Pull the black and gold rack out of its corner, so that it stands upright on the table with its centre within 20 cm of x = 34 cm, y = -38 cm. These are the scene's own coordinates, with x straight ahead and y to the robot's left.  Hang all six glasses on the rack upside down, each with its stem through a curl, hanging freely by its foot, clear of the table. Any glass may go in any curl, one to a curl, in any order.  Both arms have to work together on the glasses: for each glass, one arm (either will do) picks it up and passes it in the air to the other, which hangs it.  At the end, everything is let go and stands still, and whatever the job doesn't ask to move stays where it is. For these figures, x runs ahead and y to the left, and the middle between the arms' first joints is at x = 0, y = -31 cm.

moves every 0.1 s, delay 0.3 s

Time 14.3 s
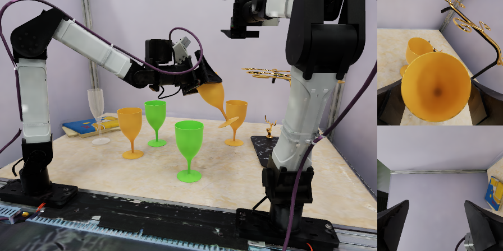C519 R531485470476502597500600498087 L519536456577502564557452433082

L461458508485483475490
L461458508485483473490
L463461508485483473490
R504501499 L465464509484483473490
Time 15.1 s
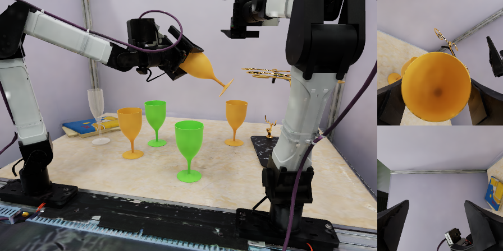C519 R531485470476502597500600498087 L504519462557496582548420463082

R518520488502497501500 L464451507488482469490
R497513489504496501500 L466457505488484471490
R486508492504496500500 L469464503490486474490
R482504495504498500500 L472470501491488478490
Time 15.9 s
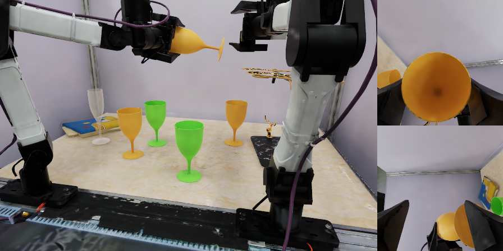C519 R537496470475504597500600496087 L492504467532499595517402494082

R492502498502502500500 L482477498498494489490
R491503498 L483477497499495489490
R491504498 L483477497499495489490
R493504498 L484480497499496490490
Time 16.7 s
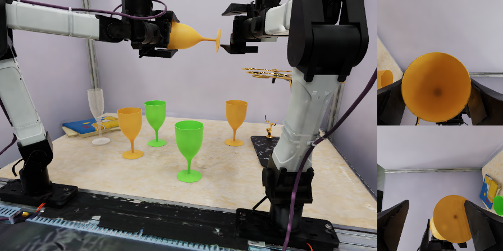C519 R531497471475503597500600497087 L489501468526503597508400501082

R499504498 L487481496502497493490
R499503497 L488482496502498494490
R499499497 L492487497501499495490
R500495496 L497493498
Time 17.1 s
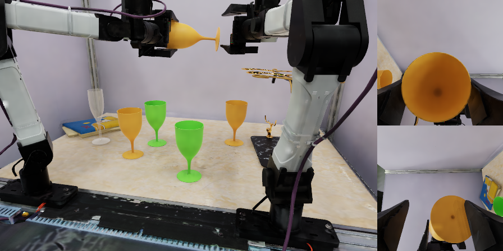C519 R531498471476503597500600497087 L488501468525503597506400502082

R500494497 L502500500
R500495497 L504505500
L504506500
L503506501
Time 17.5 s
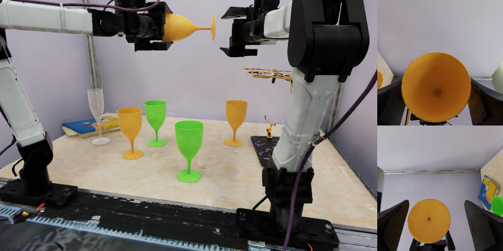C519 R531499471476503597500600497087 L485495467523500597500400500082

R500503501 L503506501
R499503501 L503506501
R499503501 L504506500
R500503501 L503505501
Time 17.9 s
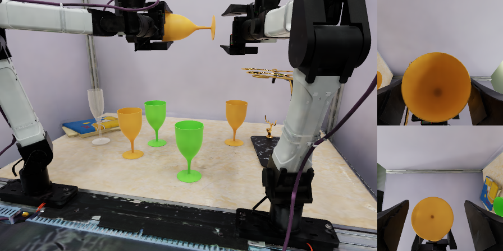C519 R531497470476501597500600499087 L485495467523500597499400500082

R500503501 L502504501
R500503501 L501503500
R500503501 L501502500
R500503501
R500502501
R500502501
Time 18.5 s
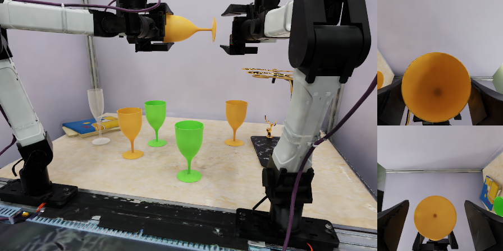C519 R531497470476501597500600499087 L485496468523501597500400501082

R500502501
R495499500501499501500
R490496498502498501500
R484496497502496501500
R481495496502495501500
R483494496502496501500
R486495496502496501500
R491495498502498501500
R493495498502498501500
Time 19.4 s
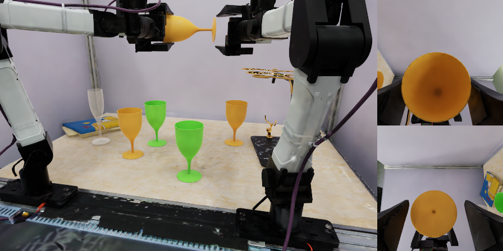C519 R526498469472501596500600499087 L485496468523501597500400501082

R492495498502498501500
R491495498502498501500
R492495498502498501500
R496495498
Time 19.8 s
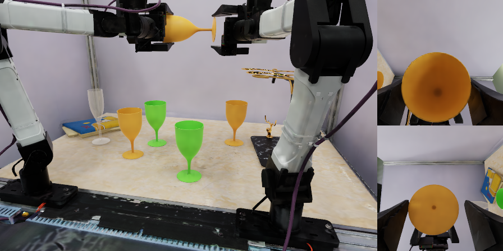C519 R523498468469501595500600499087 L485496468523501597500400501082

R499495498
R500495498
R500495498
R500494499502500501491
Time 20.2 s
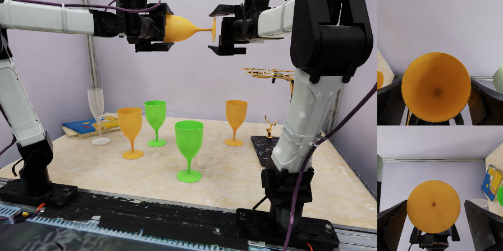C519 R520498468467501594500600499087 L485496468523501597500400501082

R500493499502500501491
R500493499502500501482
R499494499502500501482
R499495499502500500482 L499498499
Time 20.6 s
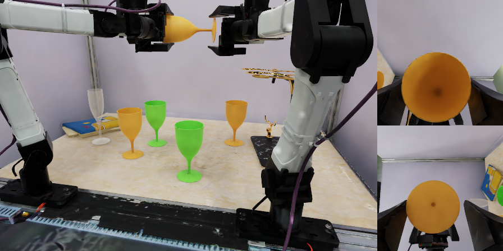C519 R520498468467501594500600499082 L485497468523501597501400501082

R500495499502500500482 L499498499
R500495499502500500491 L499498499
R500495499502500501491 L499498500
R500495499502500501491 L499498500
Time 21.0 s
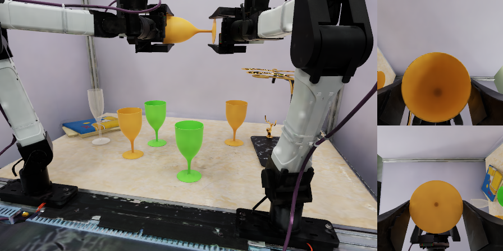C519 R520498468467501595500600499076 L485497468523501597501400501082

R500495499 L499498500
R500495499 L500498499
R500495499 L500498499
R500496499 L499498500
R500496499
R500496499
R500496499
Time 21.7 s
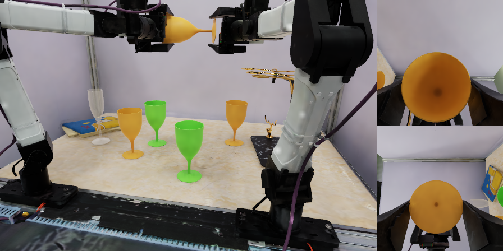C519 R520498468467501595500600499076 L485497468523501597501400501082

R500496499
R500496499
R500496499
R500496499
R500496499
R500497499
R500497499 L500499499500500500514
R500497499 L500499499500500500506
R500497500 L500499499500500500505
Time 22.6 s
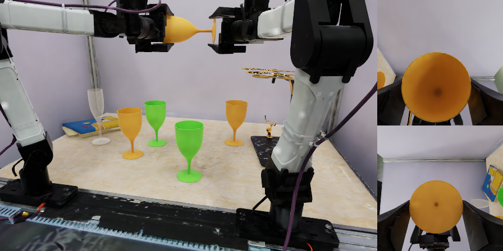C519 R520498468467500595500600500076 L485497468523501597502400501082

L500502500
R501503500 L500504501
R501504500 L501504501
R508504501 L494504501
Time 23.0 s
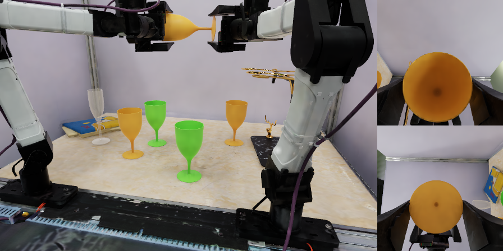C519 R520496468467497594500600503076 L485495468523500597498400500086

R514503501 L488504500
R526501501498501497490 L477505499500500504500
R536500502498502493490 L466507499501500504500
R544496503498505487490 L475511501503503508500
R545492502498506482490 L490513501506507512500
R542492501498506476490 L510515502510511516500
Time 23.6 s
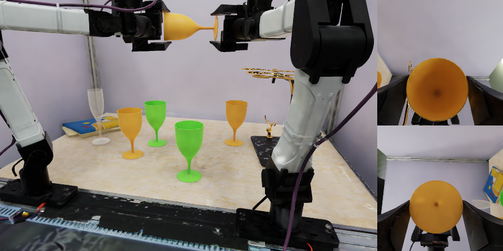C519 R523495467467497595500600503076 L481495467522500597498400500086

R543499502497507473490 L521517502513514519500
R530511504494505478490 L518509501512512514500
R531516506492505477490 L519504501514513514500
R534518508491506476490 L521504501516514514500
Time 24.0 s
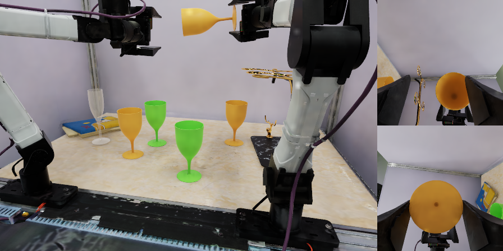C519 R538487467476495597514599509076 L476500468525499597508400497086

R543514510492508473490 L523509502518516517500
R549513511492510472490 L525513502518517520500
R547516511491509472490 L525512501519517520500
R546518511491509472490 L525509499520518520500
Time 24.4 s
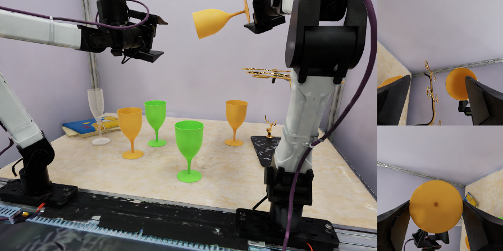C519 R547481466482496598534593510076 L479504468536494593521403485086

R547518511491509472490 L526511499521518519500
R548517511491509472490 L527514500521518520500
R549515511491510472490 L529518500521518520500
R549515510492510472490 L530521500521518520500
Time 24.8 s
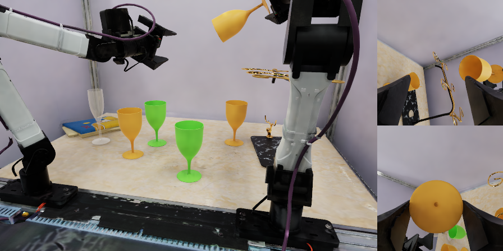C519 R559477466492497600555583507076 L484509470548491587534410472086

R550514509492510472490 L532524501522518519500
R551514510492511472490 L533526502522518519500
R552512510492511473490 L534527502522518518500
R551513510492511474490 L534526502521517517500
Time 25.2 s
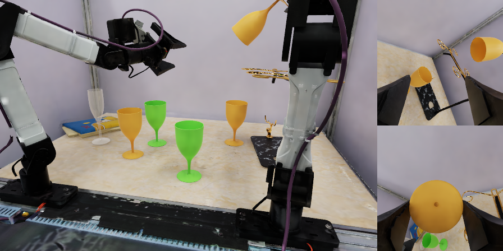C519 R573473467503496600577564500076 L493517471565490576546425452086

R542516509492509481490 L526511502519514511500
R542517509492509482490 L527506504519513509500
R543516510493509482490 L528501506520513507500
R542513510493509483490 L528499507520512506500
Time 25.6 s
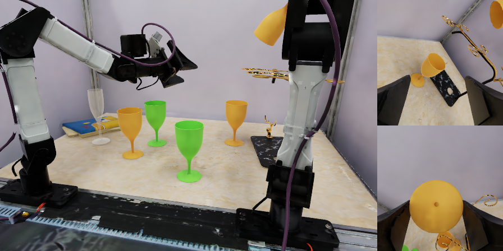C519 R583469467510493599589545494076 L501530472576497565551440438086

R546515510493509482490 L529508507519512507500
R548516510493509481490 L530513507519512508500
R549517510493509482490 L531511507518512507500
R552525510492508483490 L532512507518512508500
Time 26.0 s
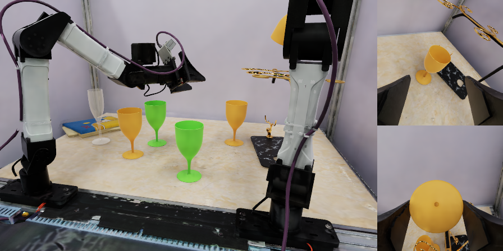C519 R592468467516492598595530487076 L508539473583501556549454427086

R551533512491507485490 L531512507518512508500
R552540512489507486490 L533513506518513508500
R540538512490505490490 L526508503514510505500
R536549514487503494490 L526512500513511506500
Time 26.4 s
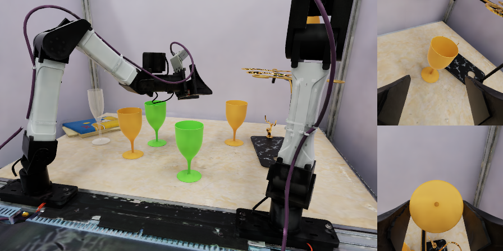C519 R605469468523490597597513478076 L516550476588506547547469417086

R534559514486502497490 L527515499513511507500
R536567513484502499490 L533518501514512509500
R532562512486502500490 L528515500512510507500
R529564513485502502490 L524515498510510507500
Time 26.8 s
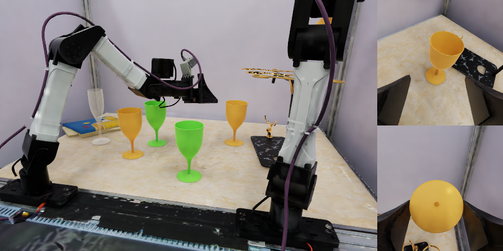C519 R614473468527491596596502473076 L522557478591509541542481411086

R525565512485501503490 L521512497509509506500
R525569511484501504490 L523509500509509505500
R523563510486501504490 L520506498508508503500
R520567511485501505490 L515503496506507502500
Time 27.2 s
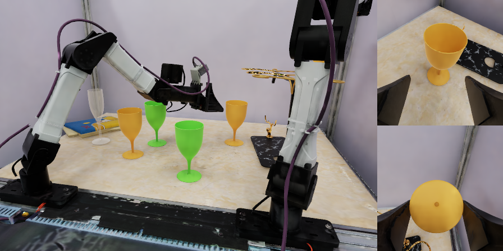C519 R619484470529498596596499471076 L528564479592514536537491408086

R515570512484500506490 L510499495505505500500
R513574513483500506490 L509494496504504499500
R512566512485500505490 L509492496504504498500
R501566515485500506490 L510492496504504498500
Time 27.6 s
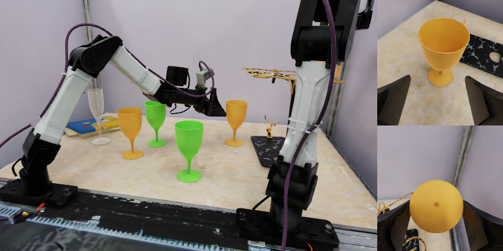C519 R623495472530506595595499470076 L532568480593518532534497406086

R492563517485500506490 L509493496503503498500
R482563521484500505490 L506495497502502498500
R473557523485499505490 L503498499
R472552521486499504490 L501498501
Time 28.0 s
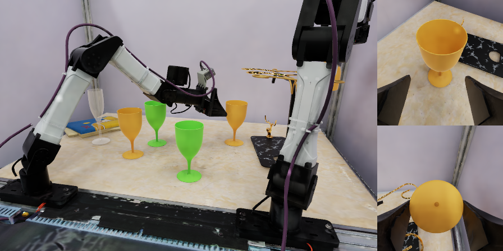C519 R624506474530515594595500470075 L533567480594517531532498405086

R475547517487500504490 L500498502
R480543513488501504490 L500497502
R488538509489502503490 L500497502
R490536506489502503490 L499498502
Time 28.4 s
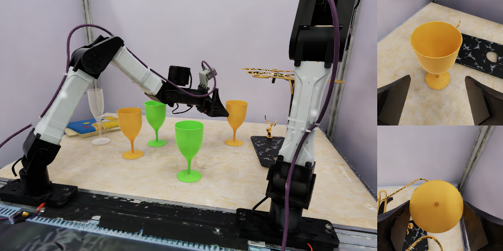C519 R614512480526520594596501473075 L534567479594517529530499405086

R492534505490502503490
R492534505490501504490
R491534504490501504490
R492532504490500504490
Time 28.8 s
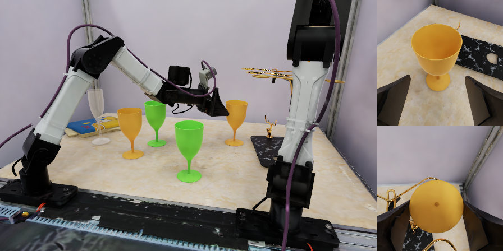C519 R608514483526522594596500473075 L534566479594515529530499405086

R492532504490501503490
R492532504490500503490
R493532503490500503490
R496532502490500504490
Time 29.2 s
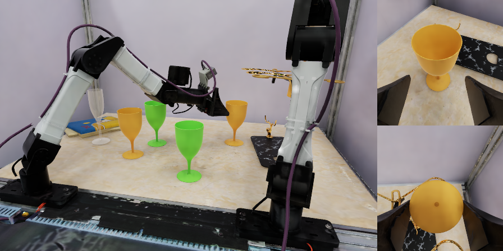C519 R605515485526522594596500473075 L534566479594515530530500405086

R499532500490501504490
R500532500490501504490
R500532500490501503490
R500532500490500503490
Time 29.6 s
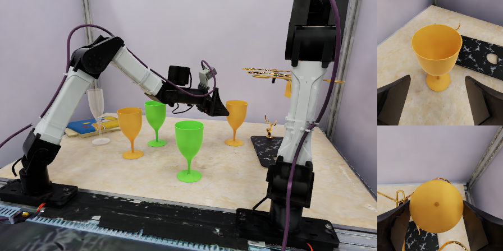C519 R603515486526522594596500473075 L534566479594515530530500405086

R500530500490500503490
R500527501492500502490
R500520500494500502490
R500509500
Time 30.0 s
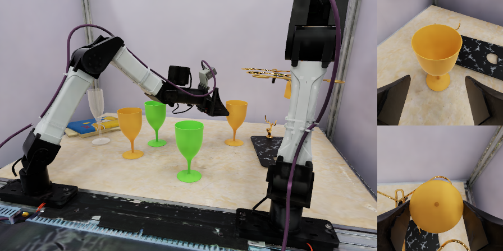C519 R603517486526525593596501473075 L534566479594515530530500405086

hold
R501494500
R501493501
R501494501
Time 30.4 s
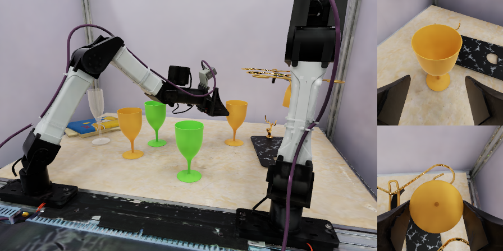C519 R603524486526533591596502472075 L534566479594515530530500405086

R501494501
R501494501
R501494501
R501494501
R501494501
R501494500
R499494505 L504501501
R497494510 L507501503
R493495520 L518501507
R489497528 L527502512
R489501531 L532506512
R492504529 L533510508
R498505523 L530513504498501503500
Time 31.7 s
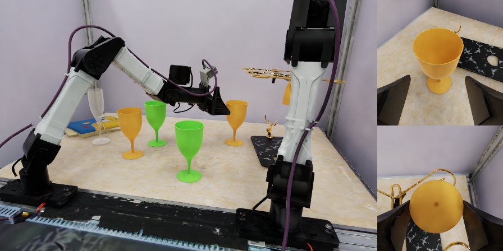C519 R602522489526531592596501473075 L536564481595514530530500405086

R502505518498502501490 L528512503498500503500
R506506514497502502490 L522511502498500503500
R509507513497502502490 L518510502498499502500
R511508511497501502490 L512509500
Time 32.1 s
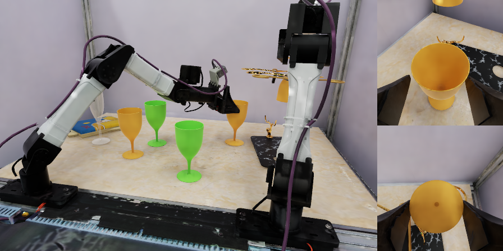C519 R600521498525529593597500474075 L545565484595513529529501404086

R513510509496501503490 L508508499
R516509506496501503490 L505507497498500502491
R518506505497501502490 L504505497499500502491
R520504502 L505504497499500501482
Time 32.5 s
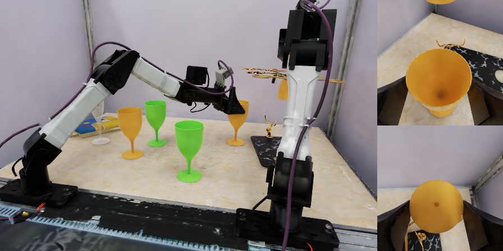C519 R603521503526529592596499473075 L550566486595514529529500404086

R521505499 L505504497499500501482
R520505494498499503490 L503498497499500501491
R519507490498499503490 L499492496499500501491
R513510487498499502490 L489480495497499498491
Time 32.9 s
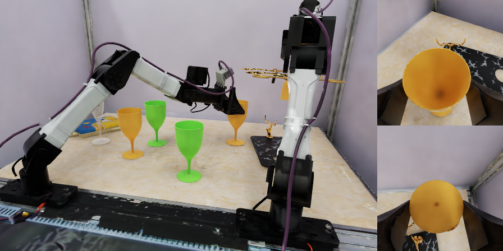C519 R607522506527530592596499472075 L550567486595515529529500404081

R509512486498499502490 L480469493495497495490
R508513486 L476464492494497494490
R504505487 L469454493493495491490
R501492489503499499490 L466446496493493487490
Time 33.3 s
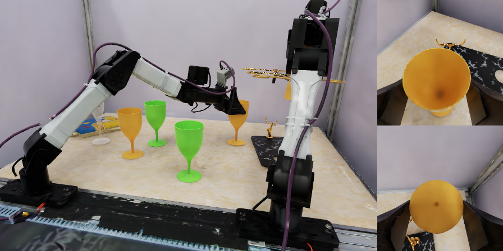C519 R612523505526530592596500473075 L551567485594515530530499405081

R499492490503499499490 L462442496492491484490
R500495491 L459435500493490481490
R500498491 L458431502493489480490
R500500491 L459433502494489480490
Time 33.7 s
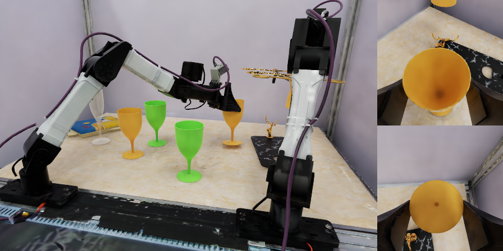C519 R613530503526534590596501472075 L544563480594517531533488406081

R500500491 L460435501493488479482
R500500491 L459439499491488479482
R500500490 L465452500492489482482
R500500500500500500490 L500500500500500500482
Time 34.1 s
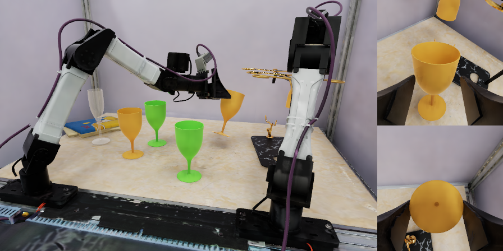C519 R613530504526531591596501472075 L534551479592509538539474412069

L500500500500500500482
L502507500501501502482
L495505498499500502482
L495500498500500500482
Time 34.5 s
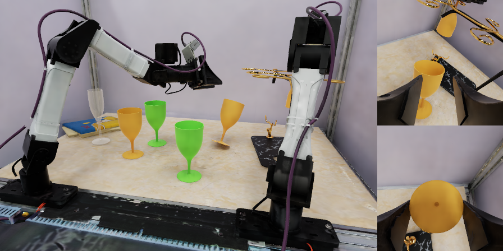C519 R613530504526530592596500473075 L528541478590502544542464417044

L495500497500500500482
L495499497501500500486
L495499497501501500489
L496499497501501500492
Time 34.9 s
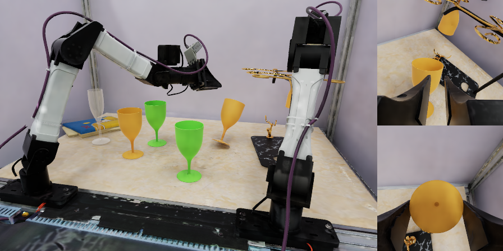C519 R613530504526530592596500473075 L529543479590503544542464417019

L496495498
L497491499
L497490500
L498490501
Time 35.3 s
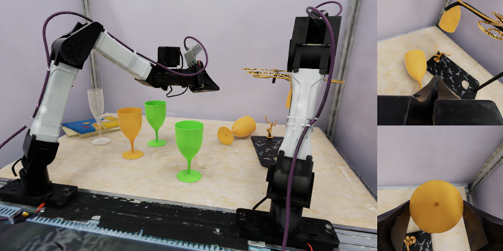C519 R613530504526530592596500473075 L528545479590505544543464417000

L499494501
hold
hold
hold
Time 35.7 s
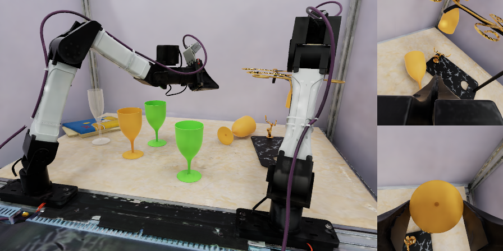C519 R613530504526530592596500473075 L528543478590504544543464417000

hold
hold
hold
R500498496 L501506500499499503540
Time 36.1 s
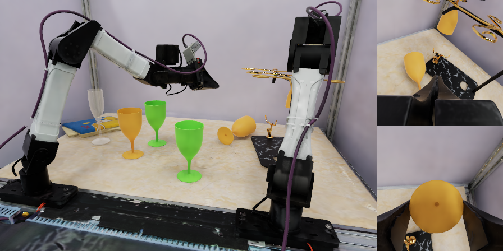C519 R613530504526530592596500473075 L528542478590503544542464417000

R501497493499500501490 L501511499499498505540
R501498491 L502523498498497511540
R501499490 L501536498496495517540
R500499490 L503548495494493524540
R500500490 L505555494493492528533
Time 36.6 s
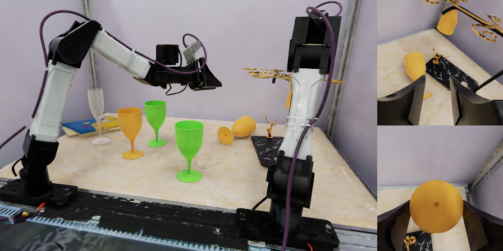C519 R613530504526530592596500473075 L528542478590503544542465416038

R499500491499500501514 L505558495493491530510
R498499493499500501512 L503565497493490532505
R498499493499500501511 L499573498492489534500
R498500494 L497575497492489536500
